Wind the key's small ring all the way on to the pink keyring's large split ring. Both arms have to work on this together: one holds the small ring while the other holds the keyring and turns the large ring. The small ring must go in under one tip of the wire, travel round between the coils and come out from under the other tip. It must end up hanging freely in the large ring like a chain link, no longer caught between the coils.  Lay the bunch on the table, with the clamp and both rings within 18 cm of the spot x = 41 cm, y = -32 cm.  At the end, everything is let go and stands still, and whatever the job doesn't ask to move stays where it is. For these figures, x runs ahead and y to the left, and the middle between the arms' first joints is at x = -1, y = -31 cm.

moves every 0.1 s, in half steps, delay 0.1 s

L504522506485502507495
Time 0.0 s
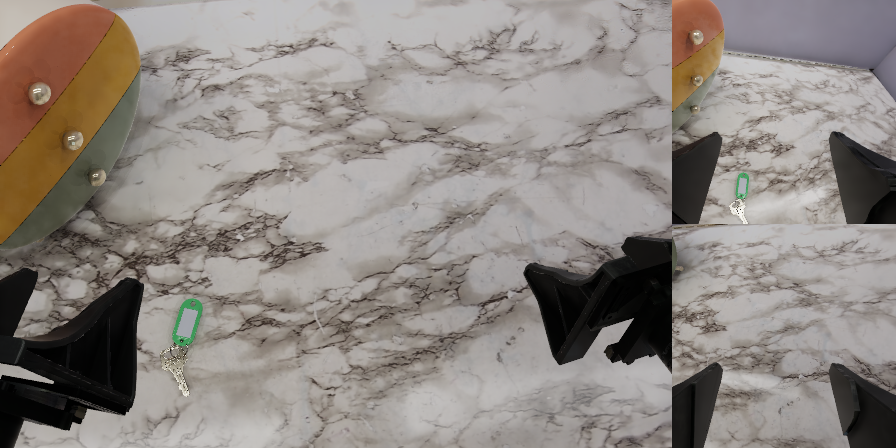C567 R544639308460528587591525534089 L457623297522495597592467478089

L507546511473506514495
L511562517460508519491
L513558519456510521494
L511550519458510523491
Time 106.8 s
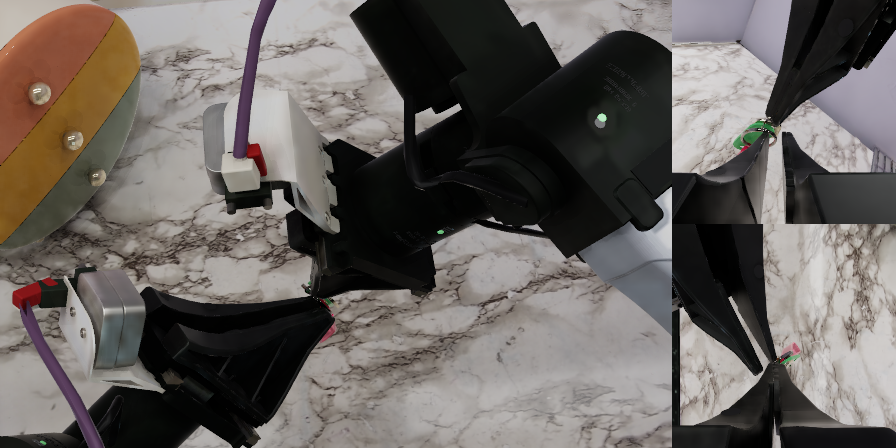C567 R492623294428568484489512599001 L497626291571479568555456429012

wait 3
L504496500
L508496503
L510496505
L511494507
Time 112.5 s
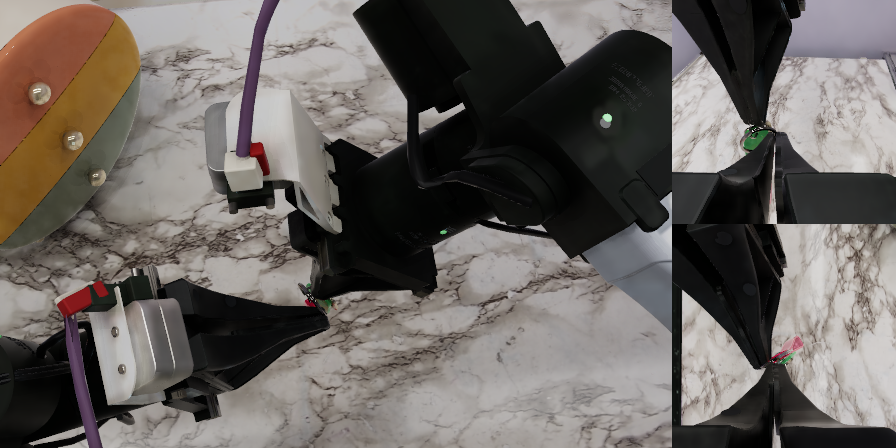C567 R492622294428567484488512599001 L497628289596487525526513404004

R500504504 L498522500548510530497
L496522500548508530497
L496518500548506530497
L498518498548504528497
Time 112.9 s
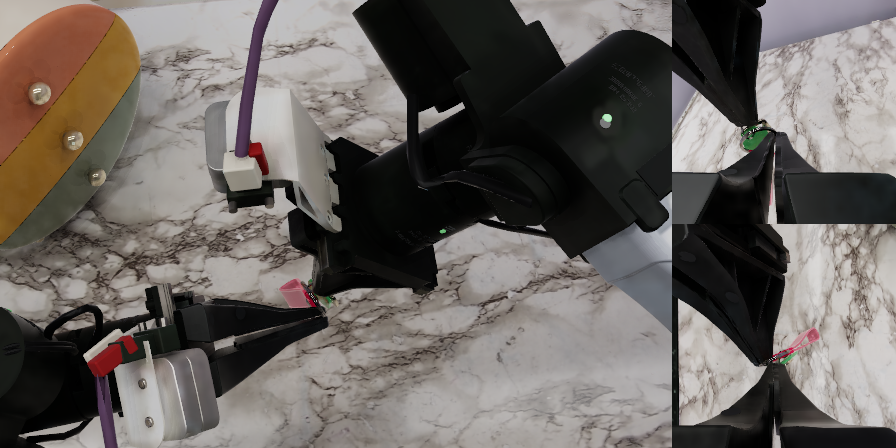C567 R492623295428568485489511599001 L496630289598495518519539410004

L500520496548504528497
R500504498 L500520498548502528497
R502504498 L500520500546500528497
R500504498 L500520502546498528497
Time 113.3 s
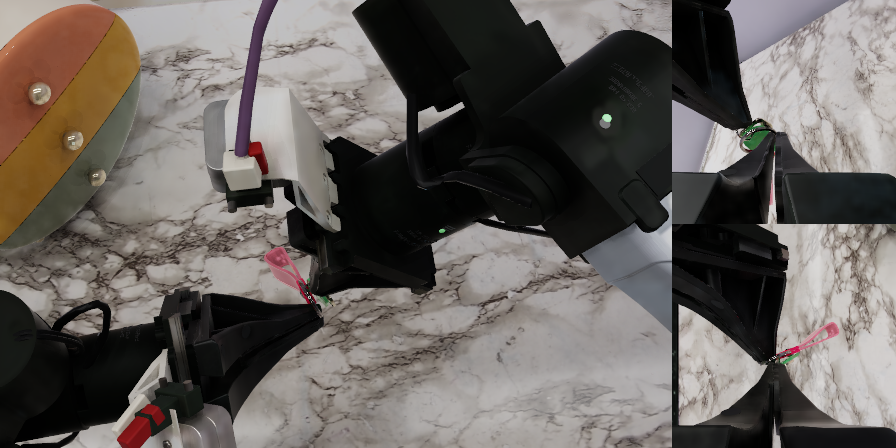C567 R492622295428567485489511599001 L496631290599503516511562422004

R502504498 L498520504546494528497
R500504498 L498520504548492528497
L498520506548492528497
L498524506546490530497
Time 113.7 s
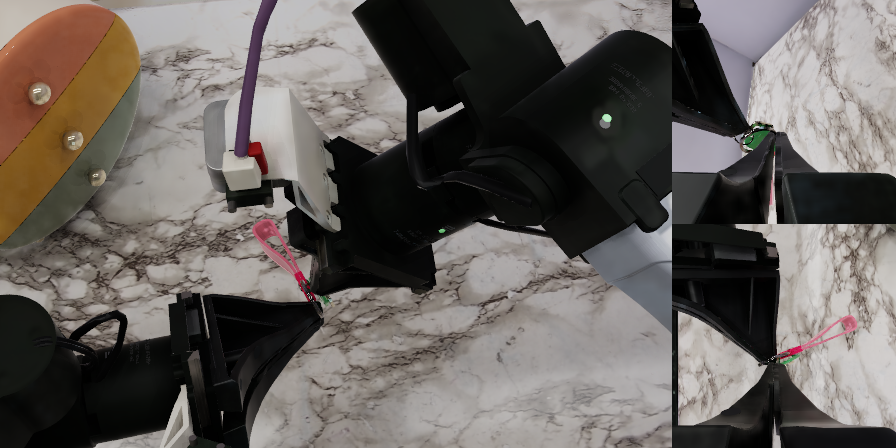C567 R492622295428568485489510599001 L496632291598510519504580440003

L495526508546488530497
L496526506546488530497
L496526506548488530497
L496526504548486530497
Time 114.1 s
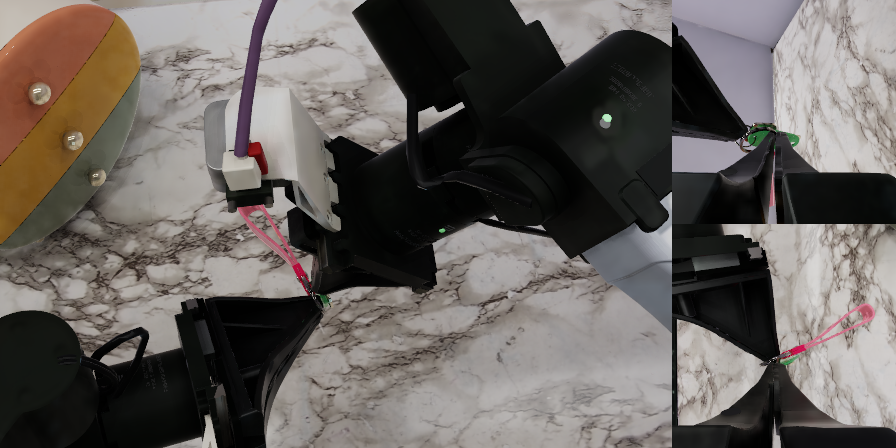C567 R492623295428568485489510599001 L495633293595517527495591459003

L494522504534490523497
L494522502521492514497
L494520502509496509497
L494520500504496504497
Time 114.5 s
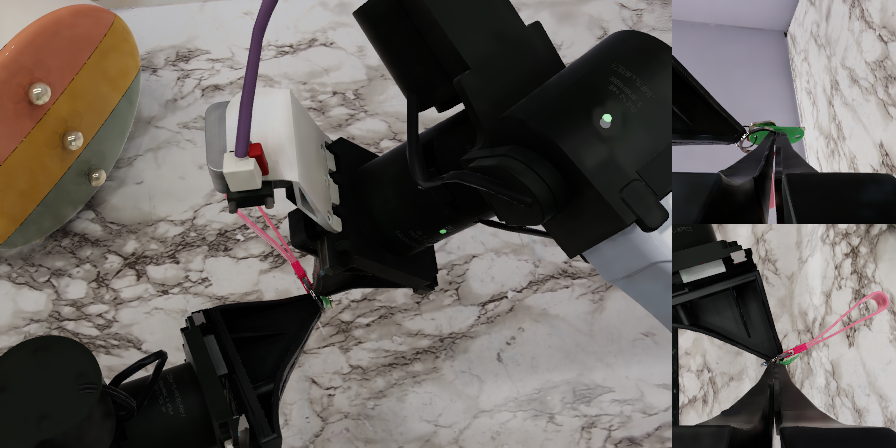C567 R493623295428568485489511599001 L495634294592521533487596475003

L496518498
L498518498
L498514496
L500510498
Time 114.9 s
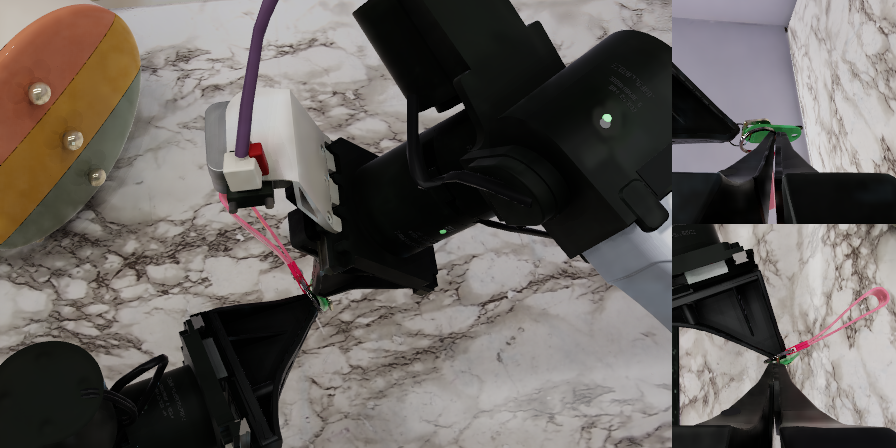C567 R492623294428568485489511599001 L494635294591522535486596477003

L500508498
L500508498
L500508498
L500508498
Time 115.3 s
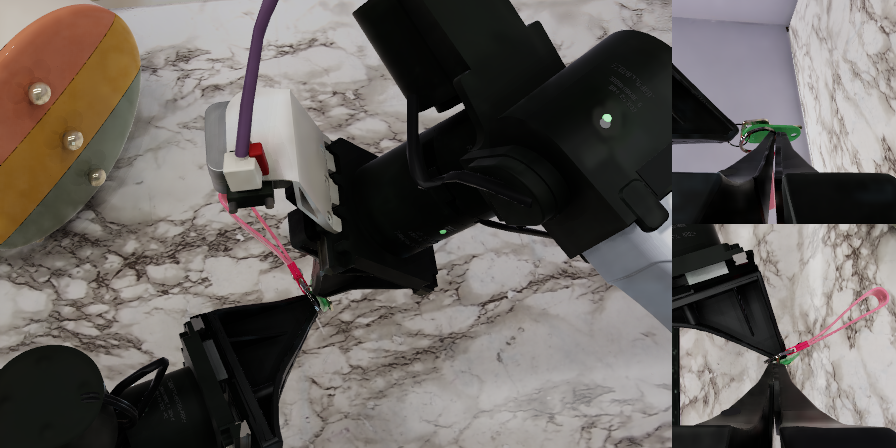C567 R492623294428568484489511599001 L494635294591521535486596477003

L500508498
L500506498
L500506498
L500504500
L500504500
L500504500
L500504500
L500504500
L500504500
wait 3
L500504500509500507497
L500504502519498514497
L502506504531494519497
L500506504538494523497
L498502506544492526497
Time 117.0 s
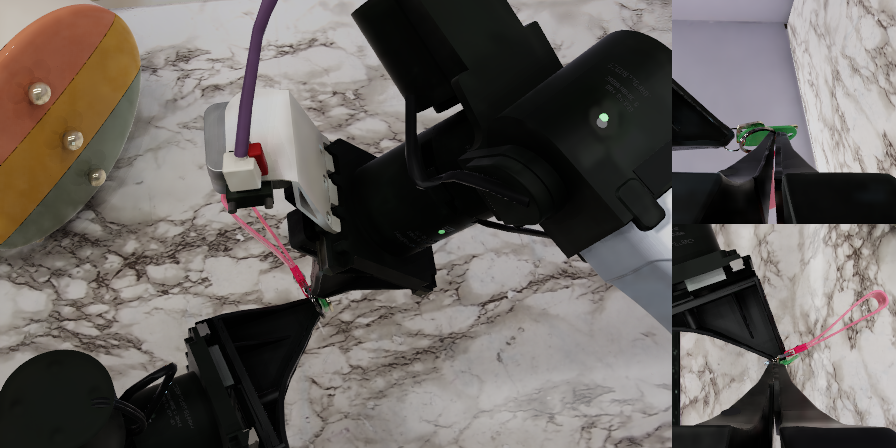C567 R492623294428568484489512599001 L494636294590524537482597482003

L497500508546492526497
R500496502 L498498506537494519514
R500496502 L498496504527496512509
R500496500 L498494502517498507507
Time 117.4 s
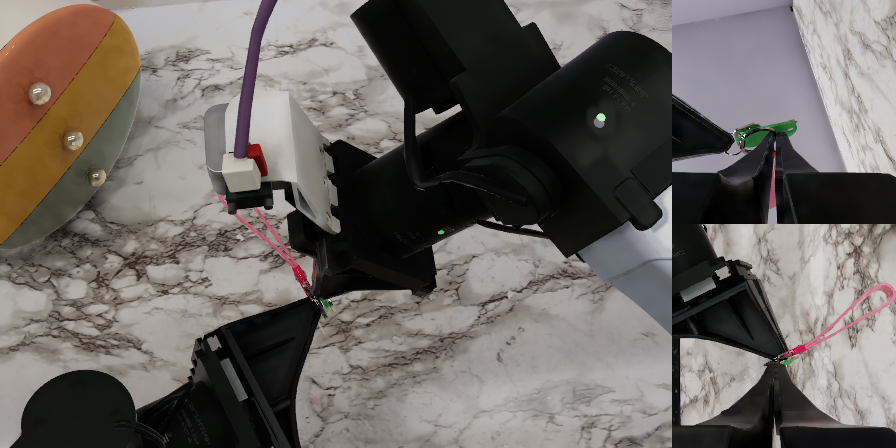C567 R492623294428568484489512599001 L494637295586527543472596496009

R500496500 L498486504516500503500
L500482504514500501500
L500482504512500501500
L500484504510500499500
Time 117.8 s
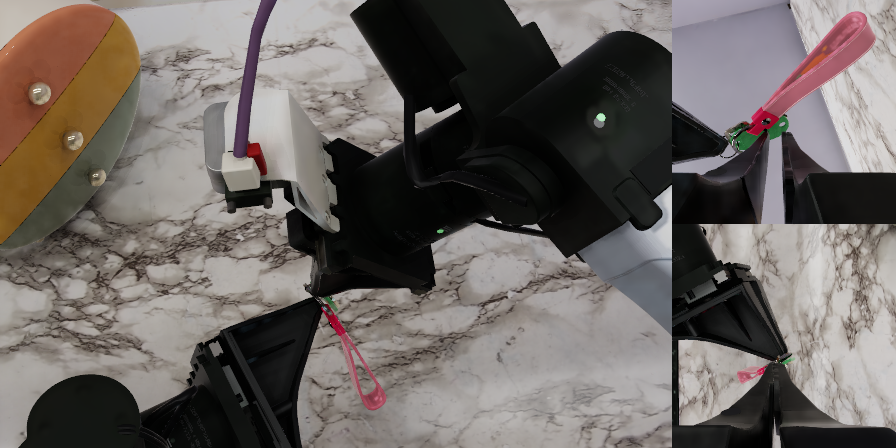C567 R492623295428568484489511599001 L494638295585528544470595498012

R502496498 L496484500508500499500
L490482495506500498500
L485482493511494487500
L481482490514488477500
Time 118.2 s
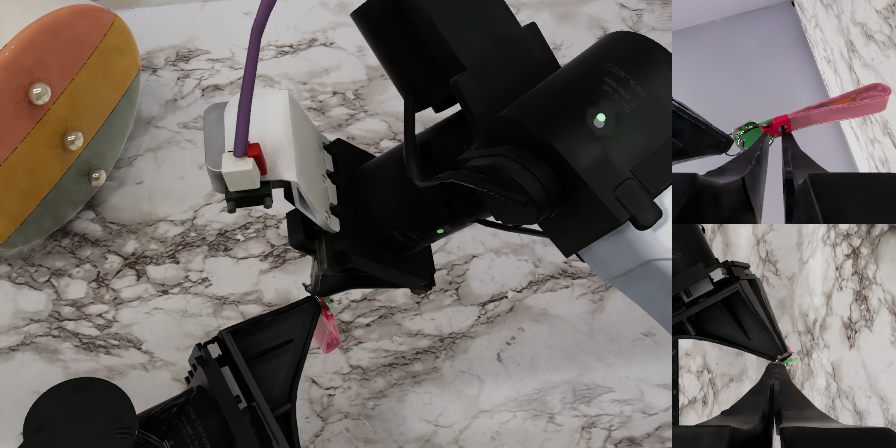C567 R492623295428568484489511599001 L493636295585526545470595502012

L485484491515482467500
L490470497514478457500
L496448502514478449500
L495444508512476445500
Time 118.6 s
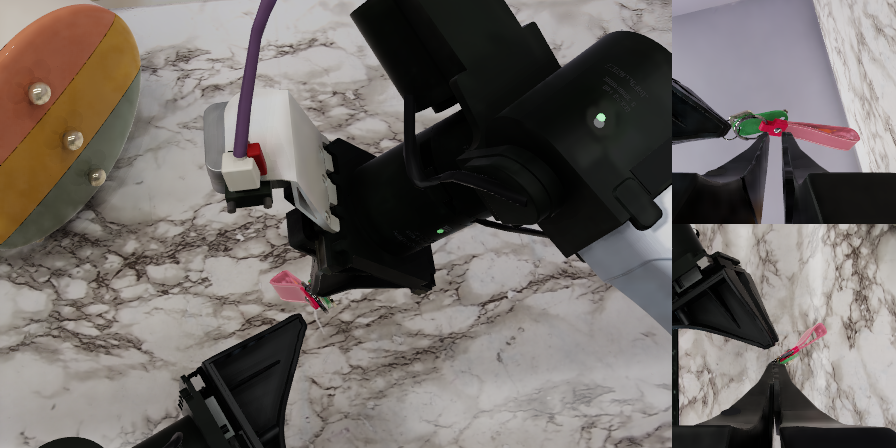C567 R492623295428568484489511599001 L491638292584515552479598506012

L493448509511476445500
L491450507509476445500
L489456507475486432500
L487462507444496417500
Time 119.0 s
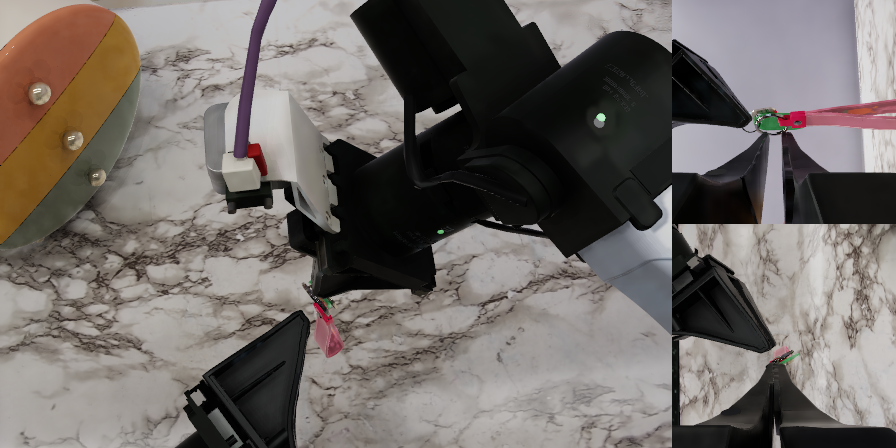C567 R492623294428568484489512599001 L493634292580496560498600509012

L487468509417506405500
L492474505404514400500
L498478506396518397500
L501486508390522397500
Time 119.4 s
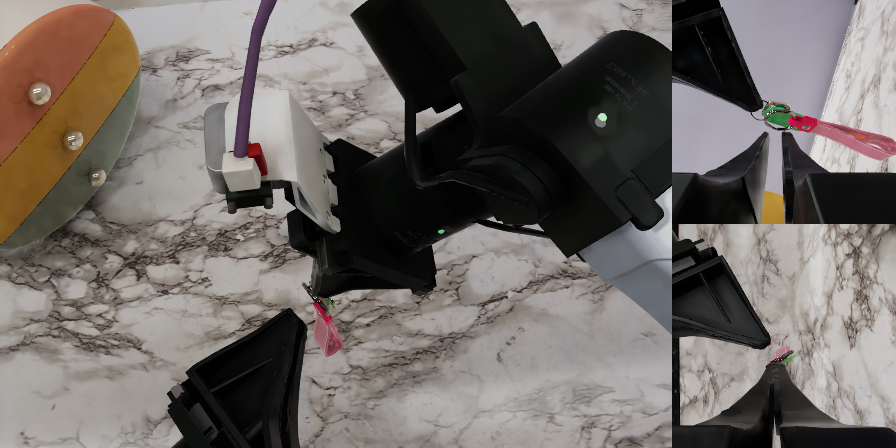C567 R492623294428568484489512599001 L492632291577485562535591478012

L505492508388524397500
L510494505386528396500
L512492501388530397500
L514484499388530397500
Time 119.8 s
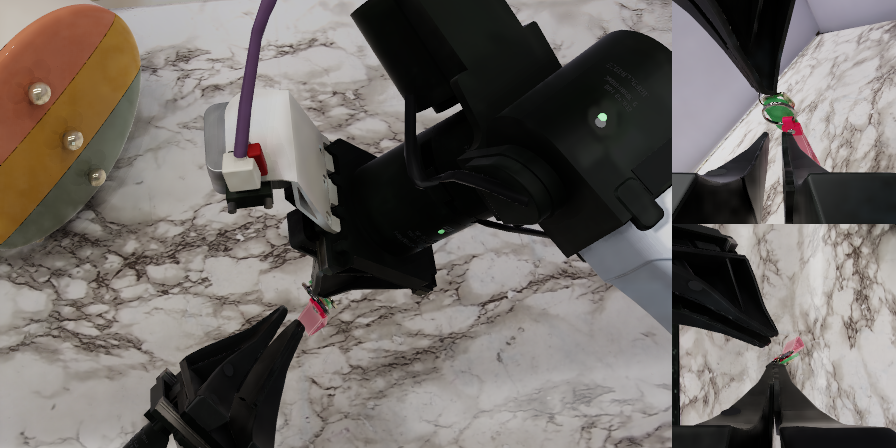C567 R492623294428568484489511599001 L492632290573483566565545439012

L514480495390530395500
L516480495390532395500
L514482497418526421500
L514482499448518448500
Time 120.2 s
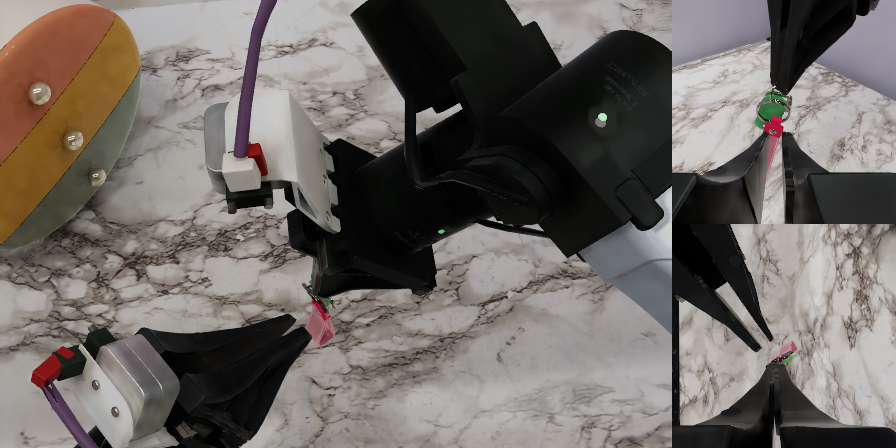C567 R492623294428568484489511599001 L493631289571483568565479427012

L514474499474512470500
L512470501489508481500
L510470505497506488500
L507472507501504490500
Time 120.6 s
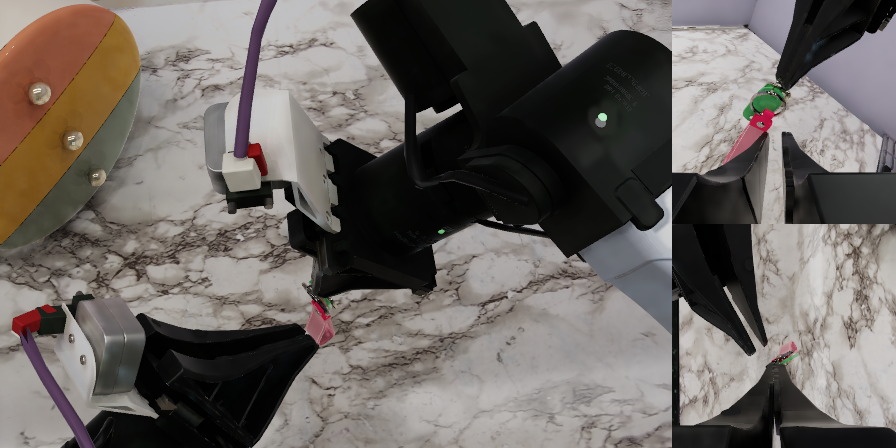C567 R492623294428568484489511599001 L494631288571484568557458430012

L505476506500504494500
L502490506
L500498504
L498504502
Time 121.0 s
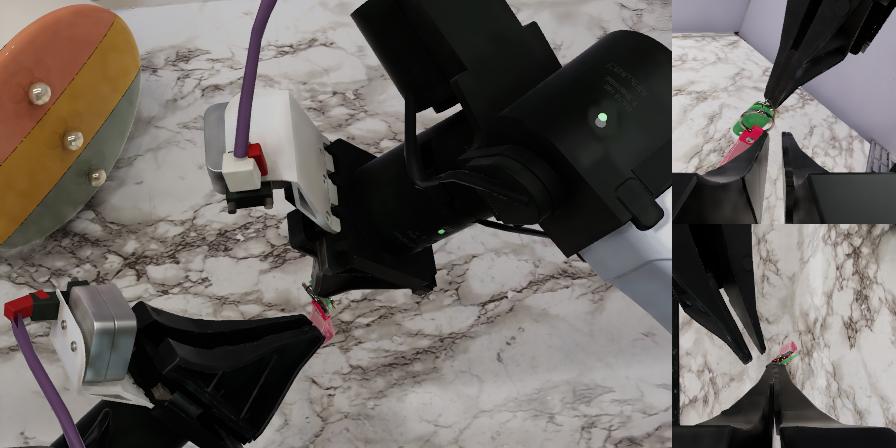C567 R492623294428568484489511599001 L495627288572481566554456428012

L500506502
L500506502
L498506502
L498504502
L498504500
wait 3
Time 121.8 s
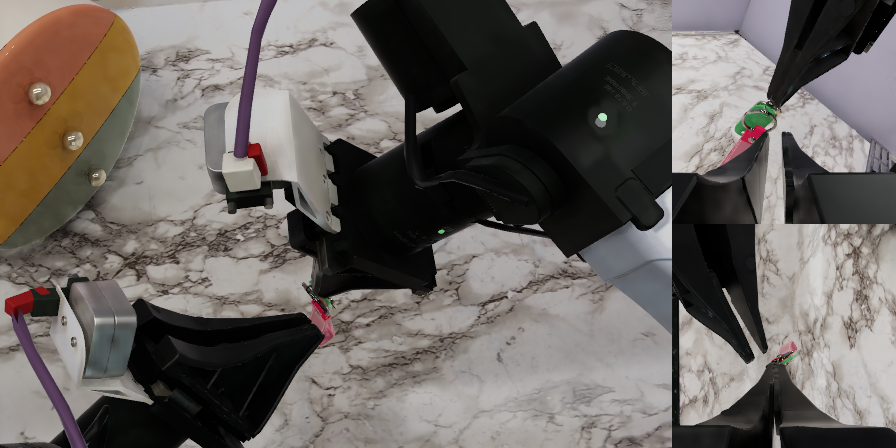C567 R492623294428568484489511599001 L495627289572481567554455429012

hold
hold
hold
L504496504498504504500
L507494509495510510500
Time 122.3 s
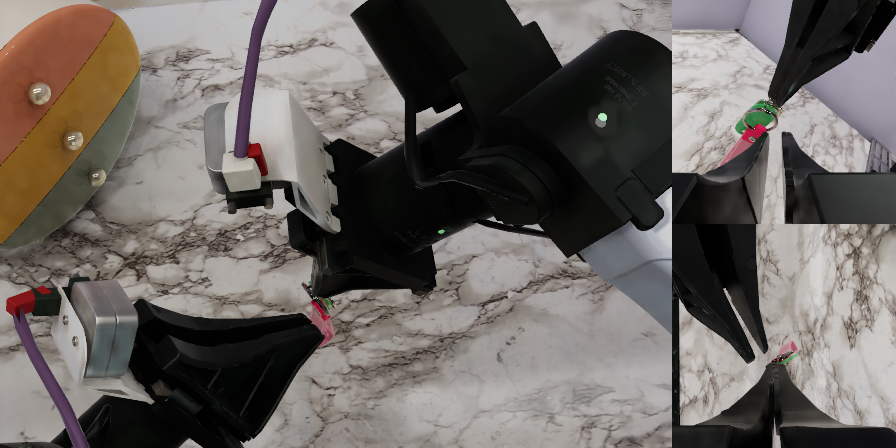C567 R492623294428568484489511599001 L495628289572482567554455429012

L509492509495510510500
L509494509498508506500
L508506501498506506500
L506508498498504504500
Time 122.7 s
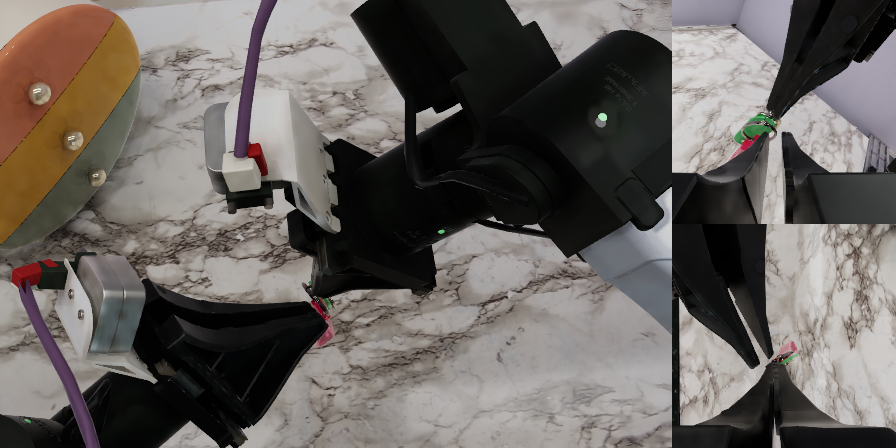C567 R492623294428568484489511599001 L496626290575485564553455428012

L504506500
L504502502
hold
hold
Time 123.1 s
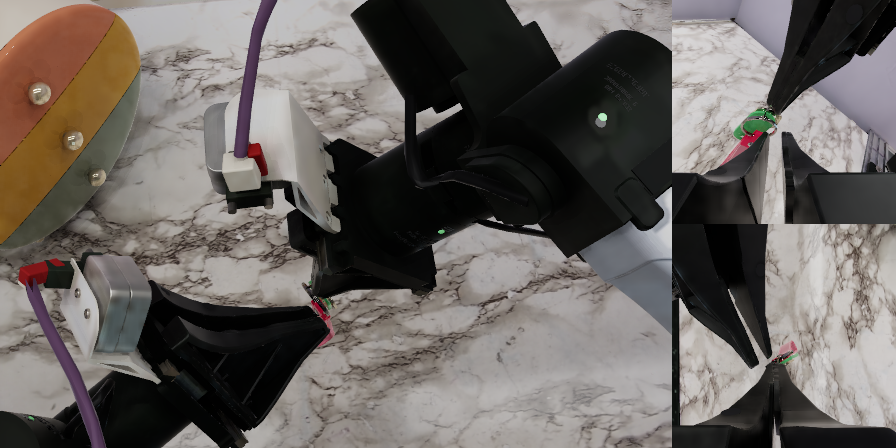C567 R492623294428568484489511599001 L496627290576486564553455428012

hold
hold
hold
hold
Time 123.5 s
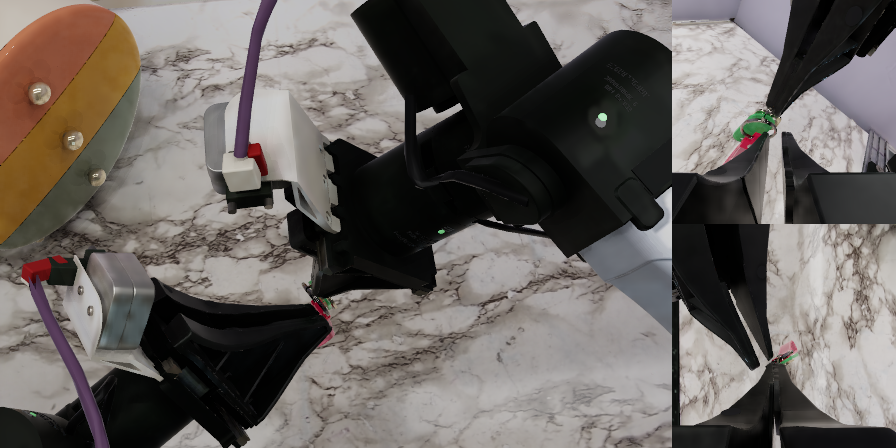C567 R492623294428568484489511599001 L497627290576487564553455428012

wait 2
L502500504
L505500506
L507500509
L509498509
L508494505
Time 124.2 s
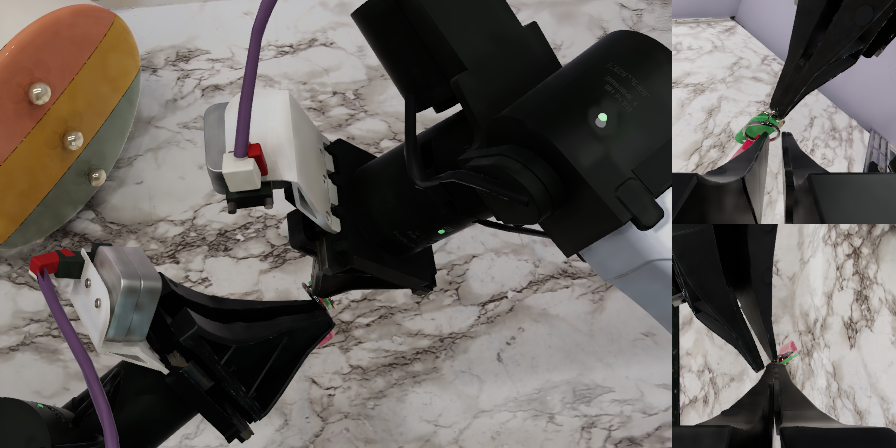C567 R492623294428568484489511599001 L497628291576487564553455428012

L506494502
L502494500
L500496500
L500496500
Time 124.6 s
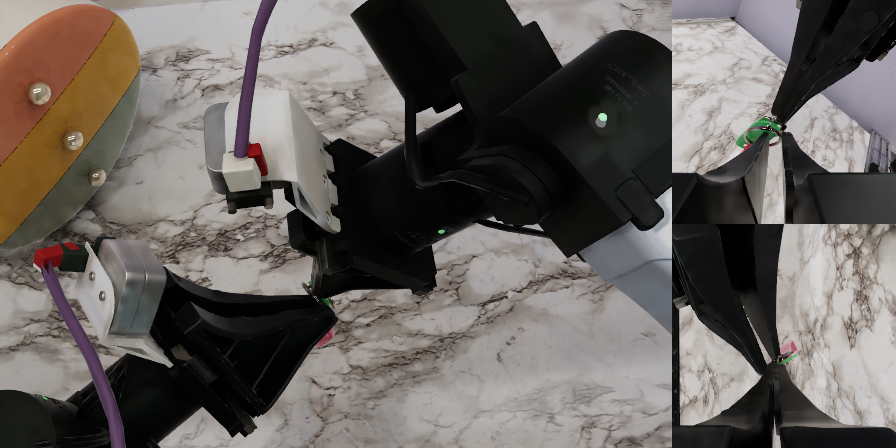C567 R492623294428568484489511599001 L498627292576487563553455428012

L502496498
L502496498
hold
L502496498
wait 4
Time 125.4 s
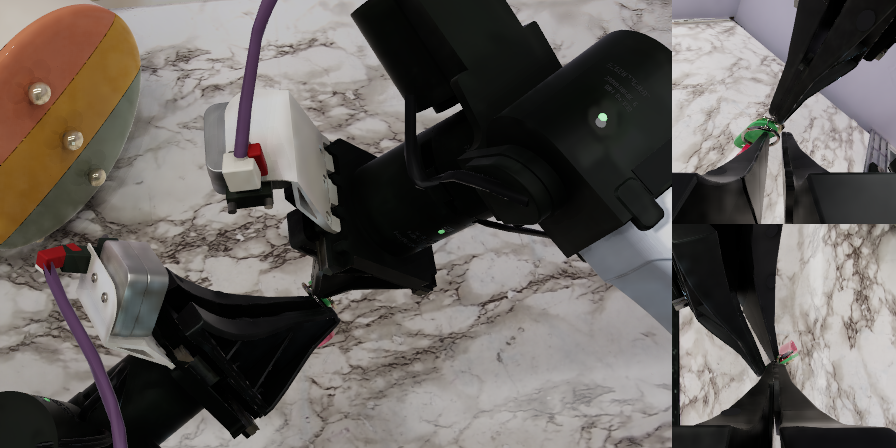C567 R492623294428568484489511599001 L498627291576487563553455428012

hold
hold
hold
L498500500500500500488
L498500500500500500488
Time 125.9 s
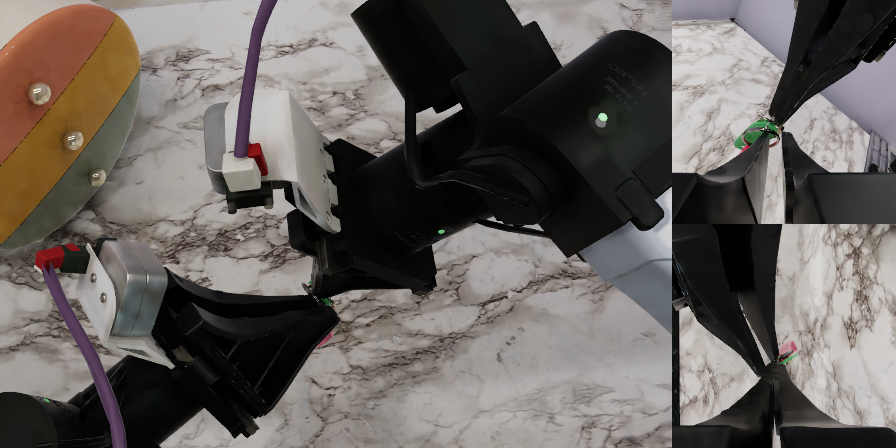C567 R492623294428568484489511599001 L498627292576487564553455428009

L498500500500500500494
hold
hold
hold
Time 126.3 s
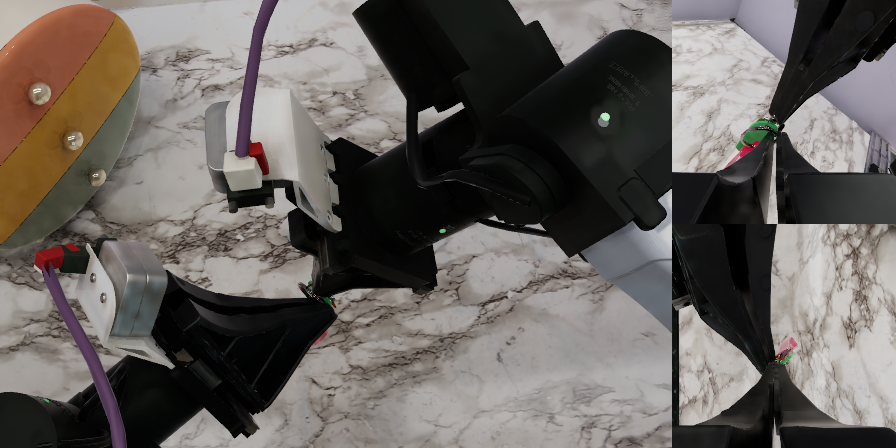C567 R492623295428568484489511599001 L498627292576487564553456428005

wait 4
R500502500498500502499 L500500496511506509496
R500502500498500506499 L500502494523512518496
R500502500495500508499 L503502492532516525496
R498502498495500510499 L503502492538520529496
R498504500493500509499 L505502492542520531496
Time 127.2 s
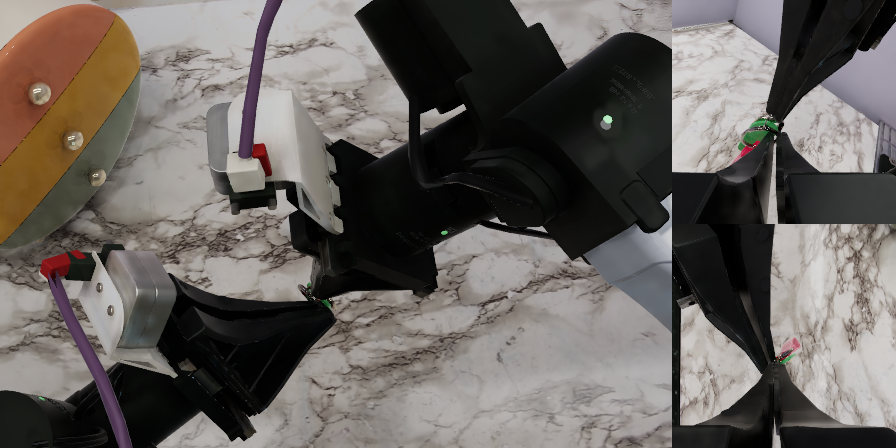C567 R492623294427566483488512599001 L498628291579486559552466422005

R498504502491502509499 L505504492543520534496
R498506504489502509499 L507506493543520534496
R498510504489502507499 L505510492543518534496
R498512504487502507499 L505512492543516534496
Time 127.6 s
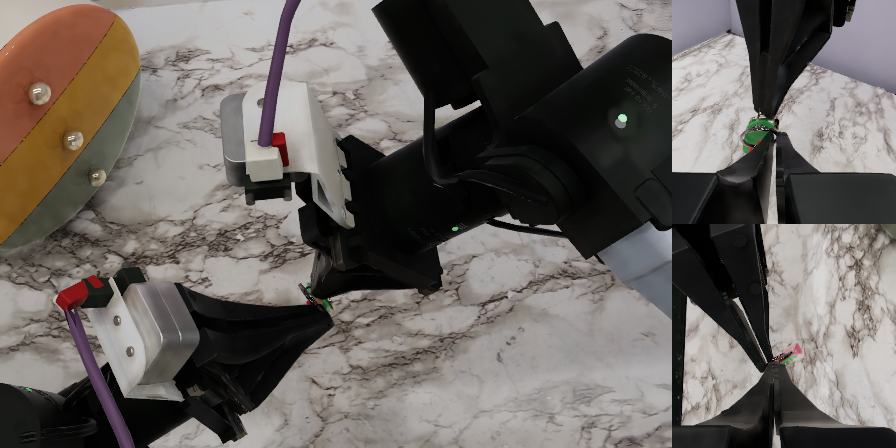C567 R492622294424562482487513598001 L498628290586486549548491413005

R498512502485502507499 L502516496543514534496
R500512502484502505499 L502514496543512534496
R500512502482502505499 L500514498543512534496
R500514504482502503499 L500514496543510534496
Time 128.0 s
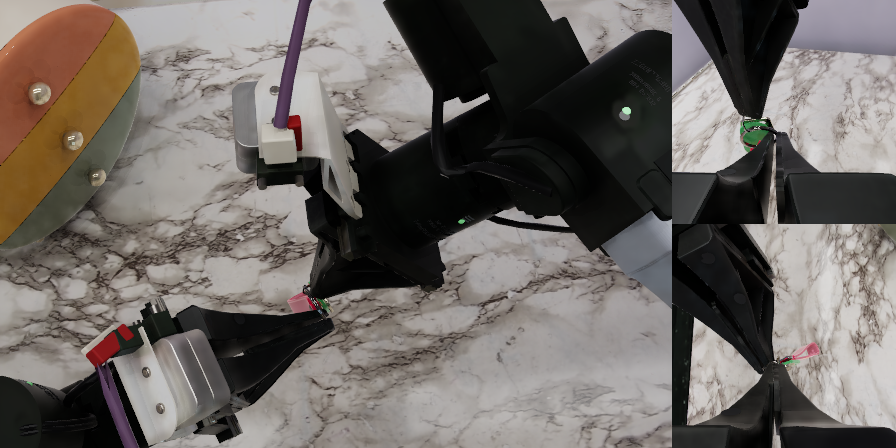C567 R492621294422559479487517598001 L498629289590489541543517411004

R498516504478502502499 L500516494541510533496
R498518504476502502499 L498518494541508535496
R498520506474502500499 L500520494539508535496
R497522508472502498499 L502522494539508535496
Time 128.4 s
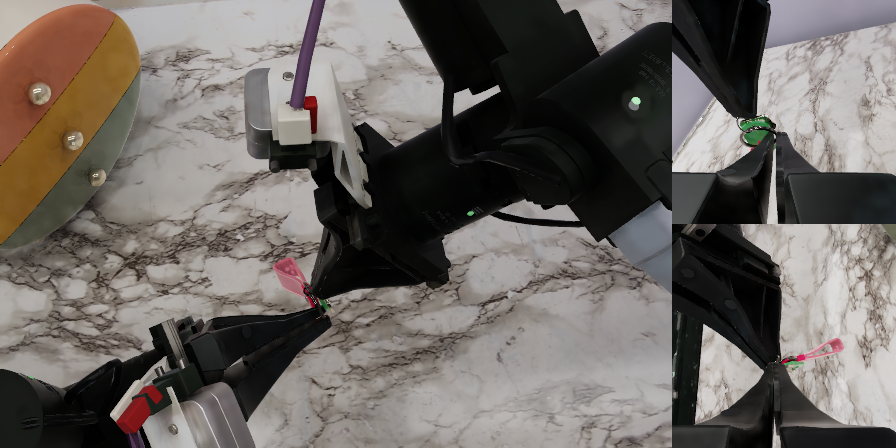C567 R492620294420555476486522597001 L497630290593493536535543417004

R498524506472502498499 L502524494537508537496
R498524506470502496499 L503524492537510537496
R500524504470502496499 L505524490537512537496
R498522506470502496499 L503522490539512535496
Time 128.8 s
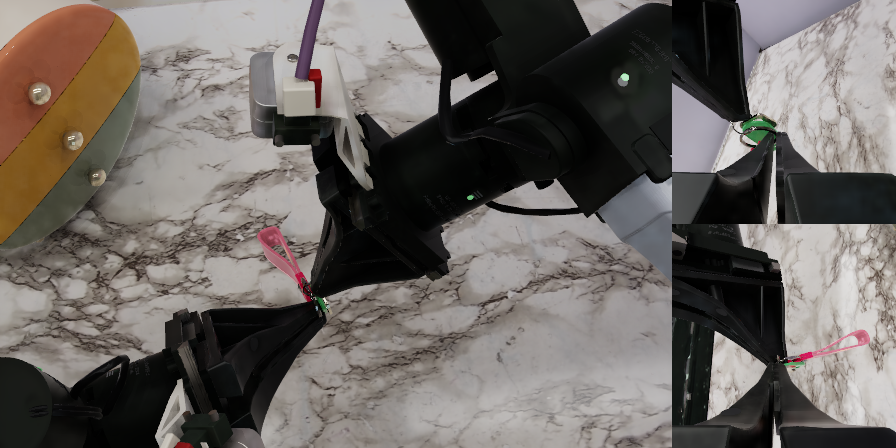C567 R492620294419552472486530595001 L496631291594499534526565429004

R498524504472502496499 L503522488539512533496
R500524504472502494499 L503522488540512531496
R500522504474502494499 L505522488540514531496
R500522504474502494499 L505520488542514529496
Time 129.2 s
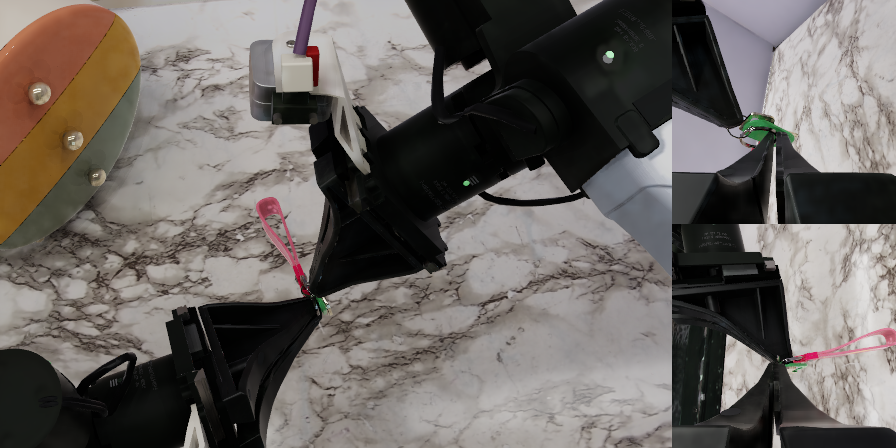C567 R492620294419550468487537592001 L495632292595505532513583445004

R500524504474502494499 L505522488542514529496
R500524504474502494499 L503522488542514527496
R500524504474502494499 L503522490542512527496
R500526502472502494499 L501522490542512525496
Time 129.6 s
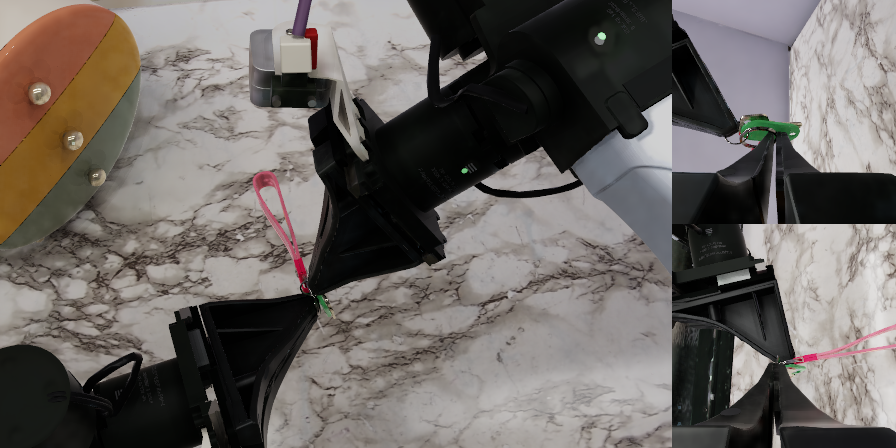C567 R492619295419548466487542590001 L495632293595510530501594466004

R500528502472500494499 L501526490542512525496
R500528500477500492499 L501528490528510520496
R500528500481500492499 L501530488515508513496
R498530498483500493499 L501532488501506510496
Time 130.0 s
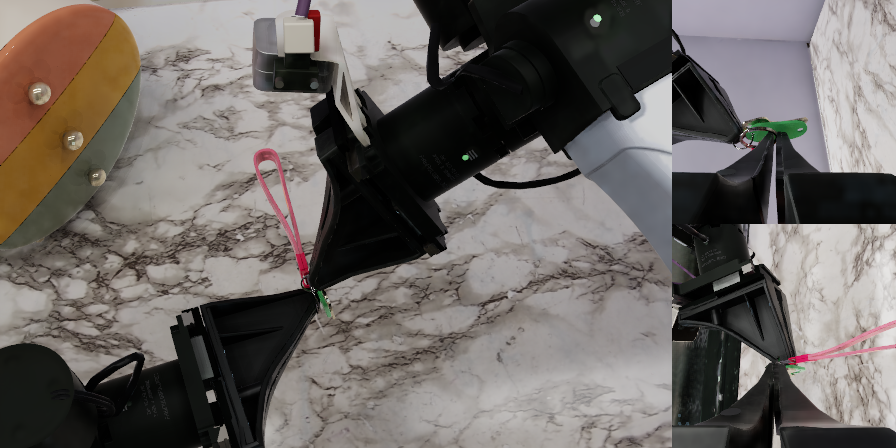C567 R492619295419547464488547588001 L495631294595512529491599488004

R498530500485500493499 L501532488496506506496
R498528500484500495499 L501532488492504505496
R498528500486500495499 L501532490492504505496
R498520500490500495499 L503526490492504503496
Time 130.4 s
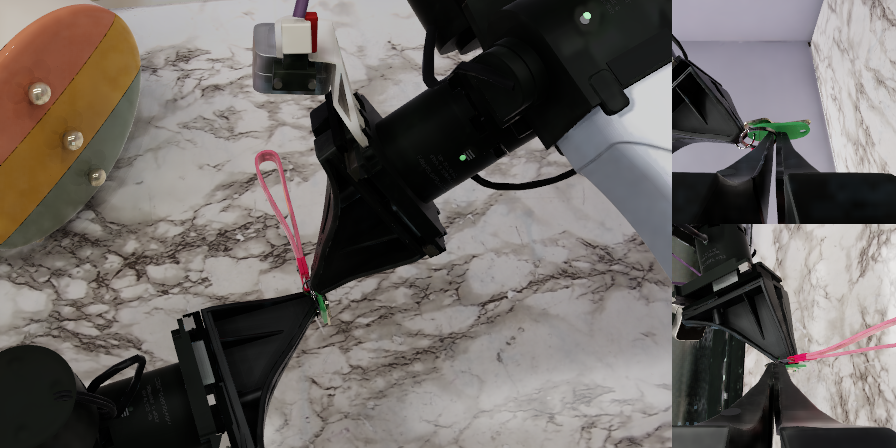C567 R492621295420546462488550586001 L494632294595514529489599490004

R500510500 L502516494494504502496
R500504498 L502512496
L502508498
L502506498
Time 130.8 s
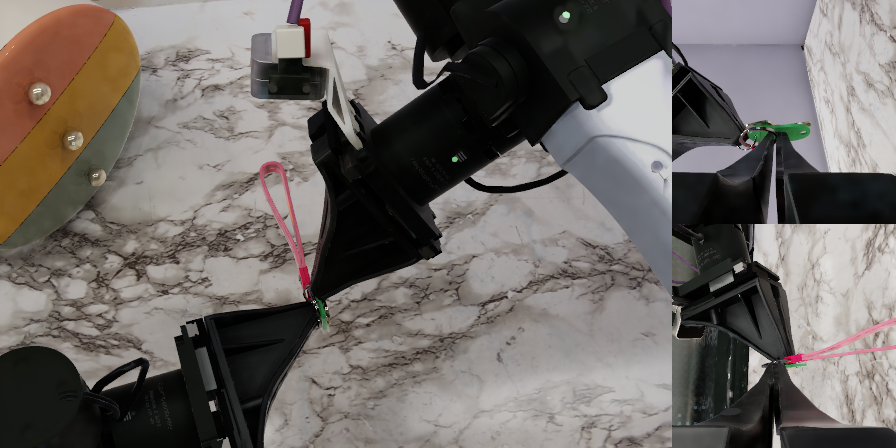C567 R492623295421546460489554584001 L495634293595515527488599489004

hold
hold
hold
hold
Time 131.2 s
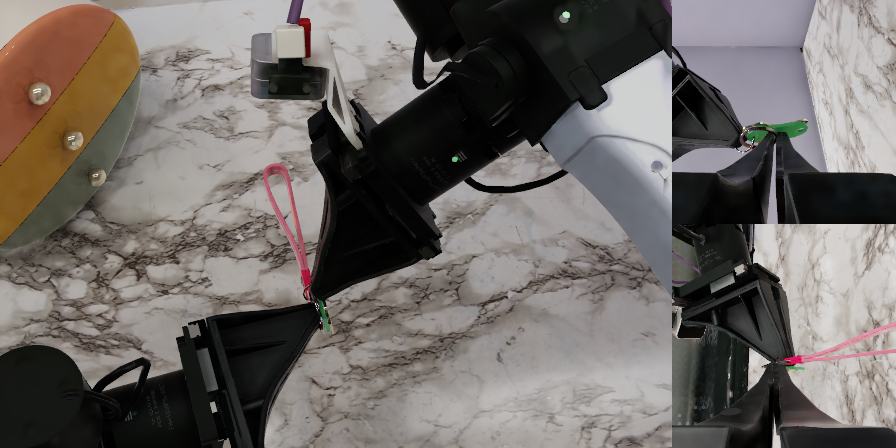C567 R492623295421546460489554584001 L495634292595515526488599488004

hold
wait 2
R500498502502500502514
R500498502502500502510
R500498502502500502509
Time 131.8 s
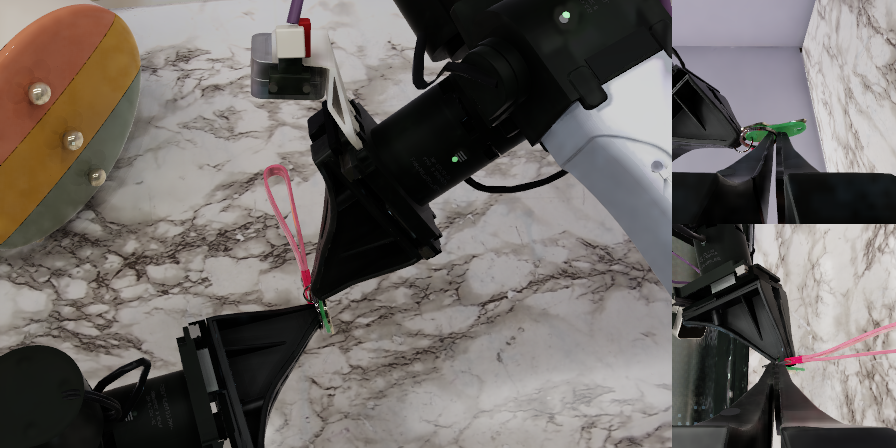C567 R492623295421546460489554584007 L495635292595515526487598488004

hold
L500496502
L500496502
R504498498 L500496502
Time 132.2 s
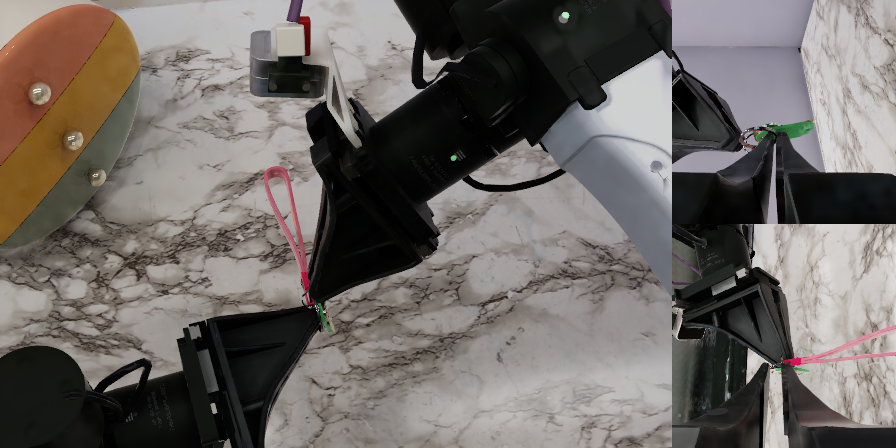C567 R492623295421546460489553584012 L495635292595516526487598488004

R508494501 L500496502
R518488505505502506500 L500496502
R525482510513506515500 L500496502
R543476512514516521500 L500494500488500495496
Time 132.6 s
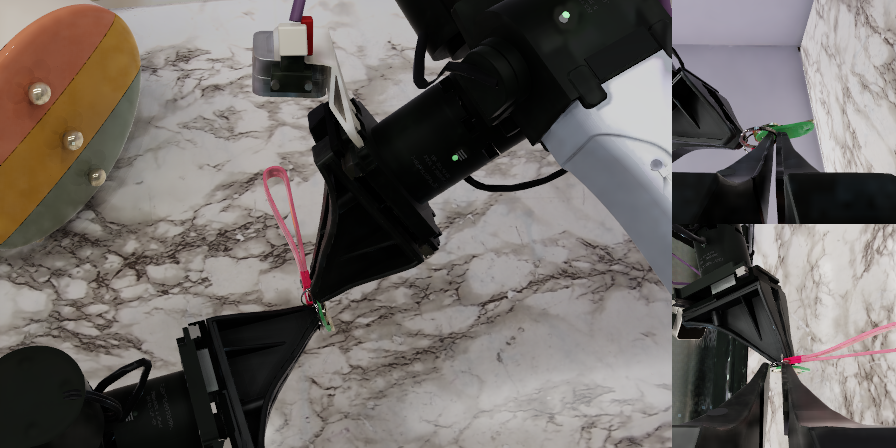C567 R493624295420545460489554583012 L495635292595516527487598487004

R551460516518528526500 L500492498475500492496
R553444520522534528507 L502492496463500487496
R548440528522538530507 L502488496457500484496
R544446532520540528508 L504480496455500482496
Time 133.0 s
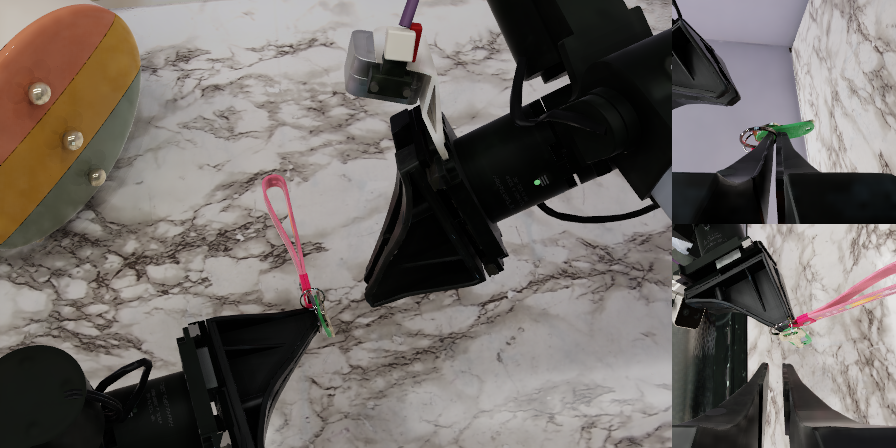C567 R502622295412540473497552586015 L495637292595516526491597476004

R543458534514540525500 L504476496455502482496
R541462535512540523505 L504474494457502482496
R535460535512536521500 L502478494461502485496
R529462532513530519500 L500480496465502487496
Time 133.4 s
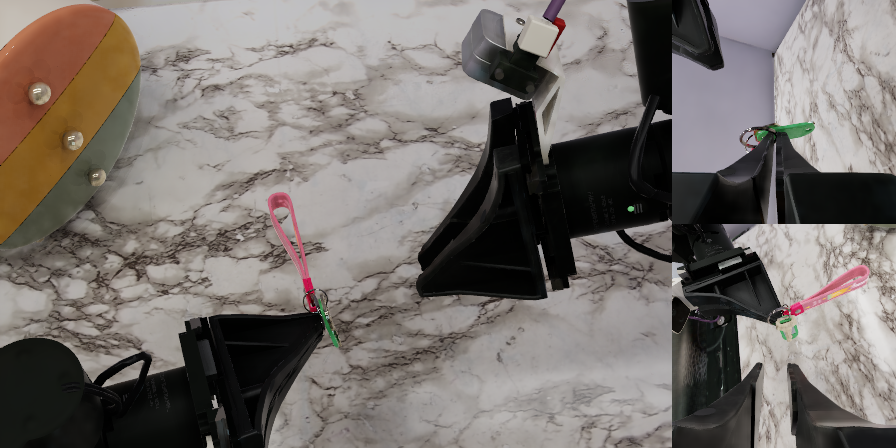C567 R511618297405531493509549587022 L496636290596514524498590457004

R516468527511520513500 L500480500477502490496
R514474525511518511500 L498478502481502490496
R512480521507516509500 L498478502485502493496
R516484519507516509500 L498478502485502493496
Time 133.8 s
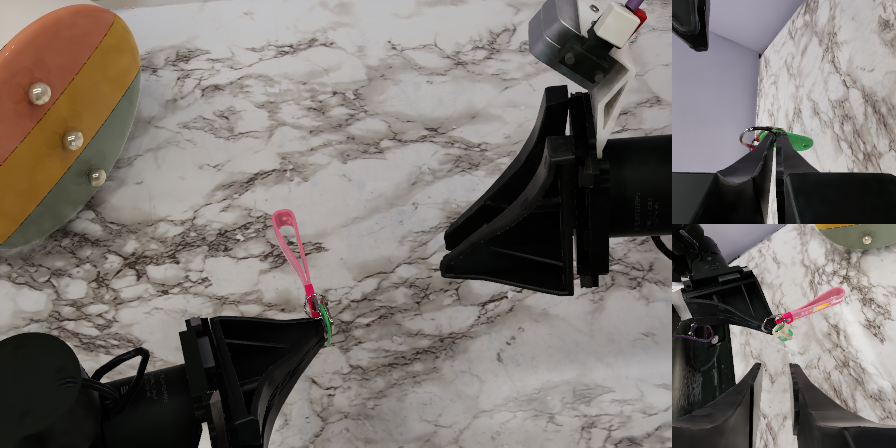C567 R514615299403525503515547587023 L496636289596513523502584445004

R518480520507518507500 L500476502487502493496
R518478520509516507500 L500478502487502493496
R519480518507518507500 L498480502487502493496
R515484517508516505500 L498480504488502495496
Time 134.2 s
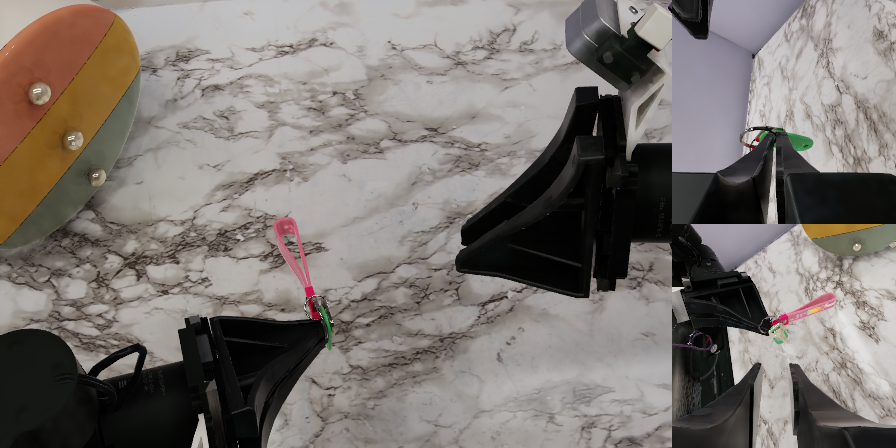C567 R517613300403521509518547586023 L496636289597512523505579439004

R509488517508512503500 L498480504494502496496
R505490518508510501500 L500480504
R503494518506508500500 L498482504
R503498516504508498500 L498482504
